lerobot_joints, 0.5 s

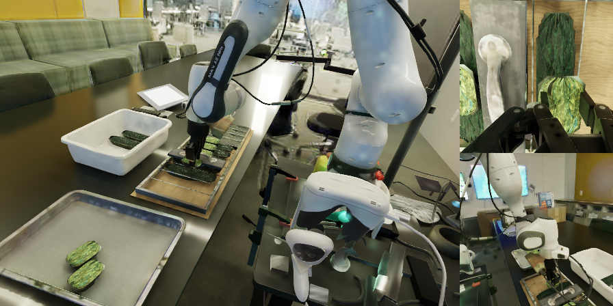R joints 13 26 -8 -140 14 168 -15, 487 18 85, 5 -1 -100, -12 99 -1, 37. Camera 123 716 586, 28 -82 -50, -92 -38 12
{"j1.pos": 13.2, "j2.pos": 25.8, "j3.pos": -8.3, "j4.pos": -139.7, "j5.pos": 14.4, "j6.pos": 168.0, "j7.pos": -14.9, "grip.pos": 42}

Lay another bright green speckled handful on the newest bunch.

{"j1.pos": 11.8, "j2.pos": 30.5, "j3.pos": -6.5, "j4.pos": -138.4, "j5.pos": 15.1, "j6.pos": 172.4, "j7.pos": -14.9, "grip.pos": 0}
